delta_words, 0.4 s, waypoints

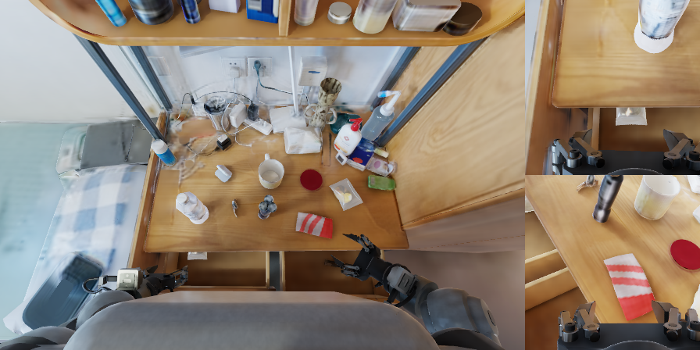R 225 725 75, -40 79 47, 52 -23 82, 70. L -265 761 19, 0 93 37, 100 0 0, 89. Camera 834, 0 93 38, 100 0 0

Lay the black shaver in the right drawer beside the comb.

R left 97 down 19 away 43 tipaway 8 tipleft 26 open 1 L right 0 open 1
